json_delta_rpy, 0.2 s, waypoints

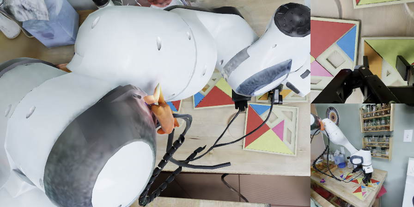R 440 -303 20, 1 0 -100, 100 -1 1, 48. Camera 144 -205 856, 28 24 -93, 7 -97 -23

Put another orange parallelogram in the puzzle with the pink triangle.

{"arm": {"position": {"x": -1.6, "y": 50.4, "z": 17.1}, "rotation": {"roll": -0.2, "pitch": 0.4, "yaw": -2.8}}}
